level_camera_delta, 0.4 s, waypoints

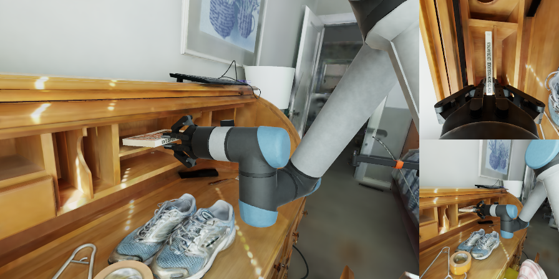R -96 159 547, -80 18 57, 14 98 -10, 15. Camera 430, 2 26 96, 100 -7 0

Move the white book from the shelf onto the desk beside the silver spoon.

R552485468501500500485
